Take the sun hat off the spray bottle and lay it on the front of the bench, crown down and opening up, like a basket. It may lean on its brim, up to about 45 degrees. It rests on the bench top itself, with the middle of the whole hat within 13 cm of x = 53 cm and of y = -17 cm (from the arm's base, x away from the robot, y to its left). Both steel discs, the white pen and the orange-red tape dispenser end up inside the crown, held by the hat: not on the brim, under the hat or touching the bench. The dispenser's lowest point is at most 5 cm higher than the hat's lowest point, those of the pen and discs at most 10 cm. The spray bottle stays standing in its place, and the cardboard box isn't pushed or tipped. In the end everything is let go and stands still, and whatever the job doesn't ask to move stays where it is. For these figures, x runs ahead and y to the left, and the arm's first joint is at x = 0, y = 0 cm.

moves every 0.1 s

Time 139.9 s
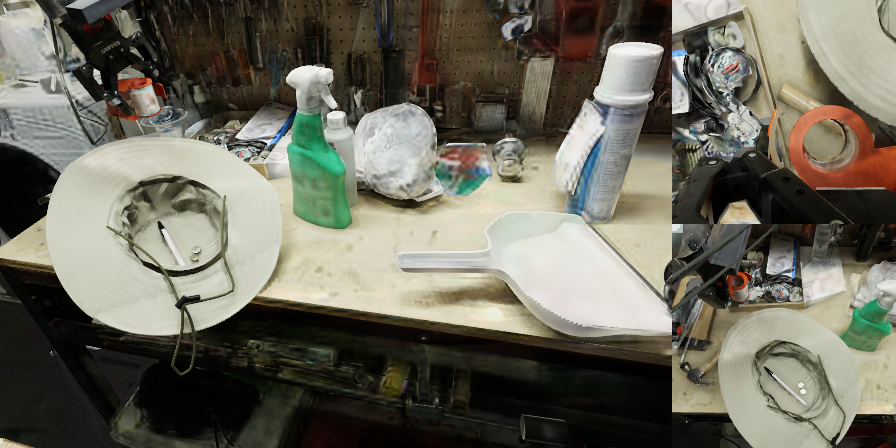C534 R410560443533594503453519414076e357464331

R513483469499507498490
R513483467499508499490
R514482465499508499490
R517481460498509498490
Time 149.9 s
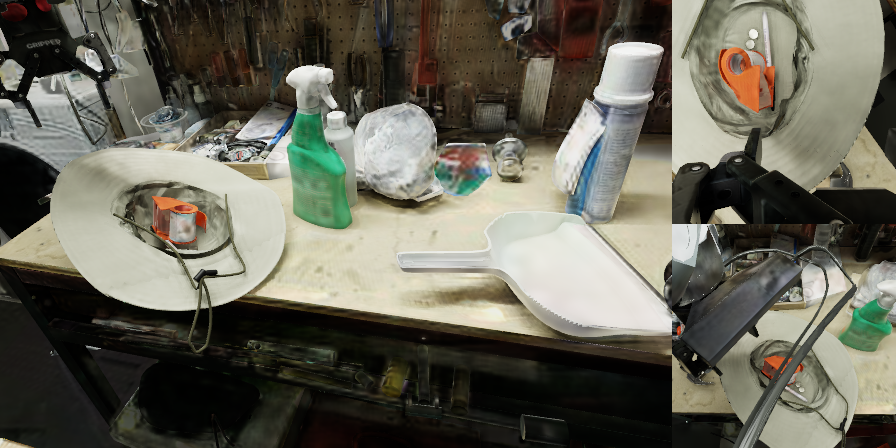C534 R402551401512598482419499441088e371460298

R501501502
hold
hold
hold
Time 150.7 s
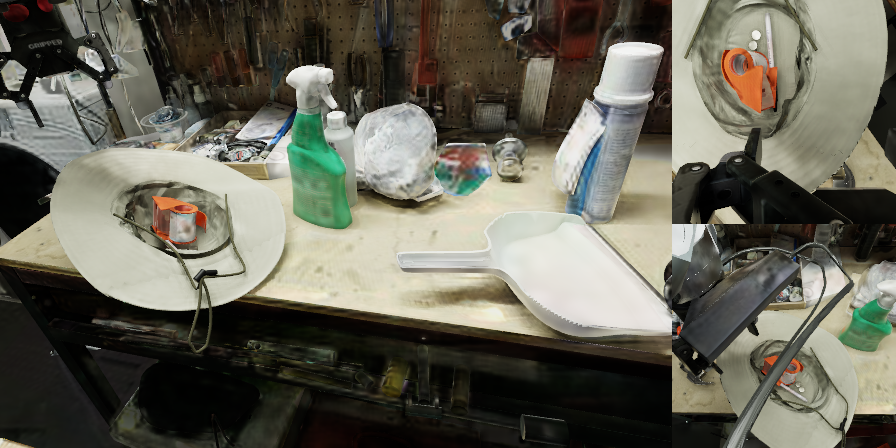C534 R402551402514597481419500441088e371460299

hold
hold
hold
hold
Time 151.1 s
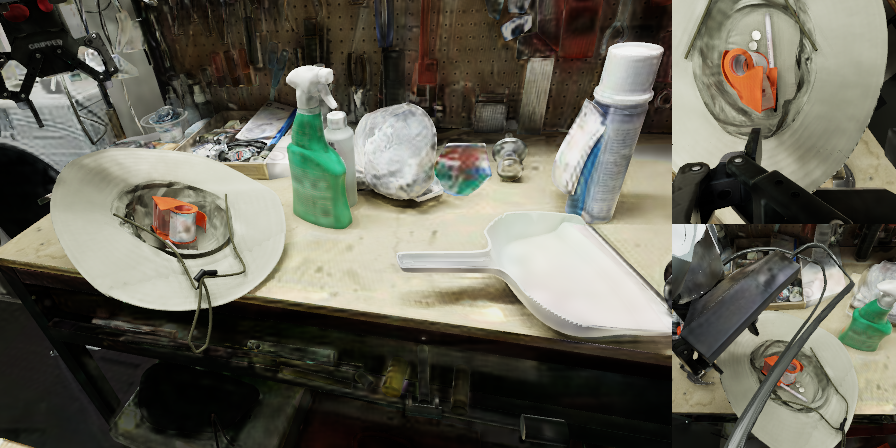C534 R402551402514597481419500441088e371460299

hold
hold
hold
hold
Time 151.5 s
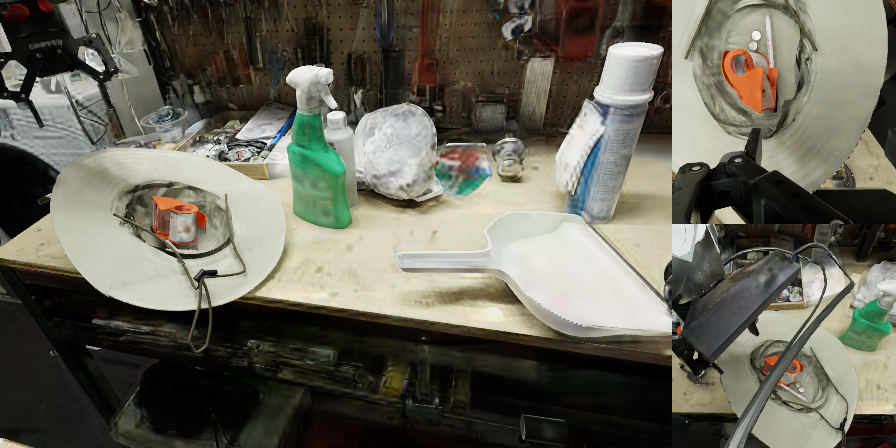C534 R402551402514597481419500441088e371460299

done
